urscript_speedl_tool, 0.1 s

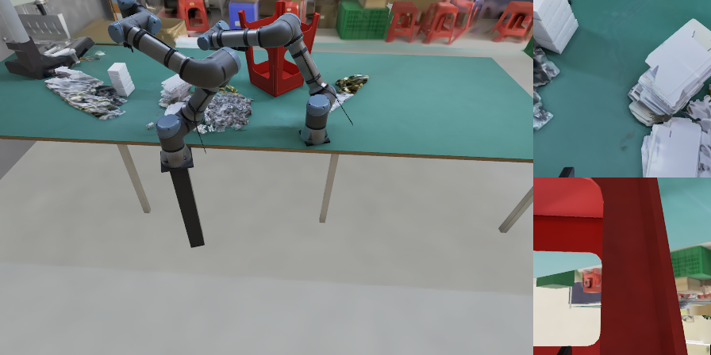R -146 821 2038, 66 35 67, -72 2 69, 87. L -626 674 1624, -14 87 46, 97 2 25, 87. Camera 1838, 0 69 72, 100 0 0

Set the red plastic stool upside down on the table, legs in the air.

speedl(in_tool([0.003, 0.000, 0.005, 0.00, 0.00, 0.00]), a=5) # right
rq_move(0) # right
speedl(in_tool([0.000, 0.000, 0.000, 0.00, 0.00, 0.00]), a=5) # left
rq_move(1) # left
